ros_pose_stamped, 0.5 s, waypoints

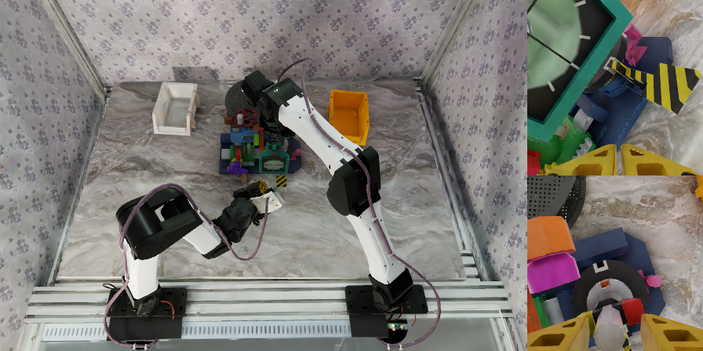R 438 -51 161, 42 -16 -89, -30 -95 3, 27. L 304 7 68, 87 -42 -27, -48 -55 -69, 0. Camera -161 -6 947, 49 1 -87, -1 -100 -1
right_pose: {position: {x: 0.4381, y: -0.0514, z: 0.1608}, orientation: {x: 0.962, y: -0.144, z: 0.225, w: 0.051}}
right_gripper: {position: 0.0265}
left_pose: {position: {x: 0.3040, y: 0.0068, z: 0.0684}, orientation: {x: -0.647, y: 0.464, z: -0.595, w: 0.106}}
left_gripper: {position: 0.0000}

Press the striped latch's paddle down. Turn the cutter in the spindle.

right_pose: {position: {x: 0.4417, y: -0.0479, z: 0.1622}, orientation: {x: 0.961, y: -0.146, z: 0.232, w: 0.041}}
right_gripper: {position: 0.0268}
left_pose: {position: {x: 0.3033, y: 0.0071, z: 0.0693}, orientation: {x: -0.647, y: 0.464, z: -0.595, w: 0.106}}
